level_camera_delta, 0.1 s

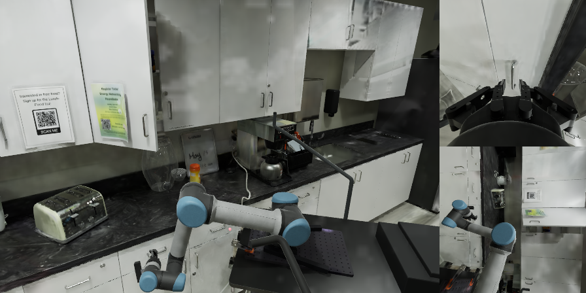R -335 1009 1164, -11 34 93, -20 -93 32, 34. Camera 901, 0 32 95, 100 0 0

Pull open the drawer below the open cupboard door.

R501501508500500500499
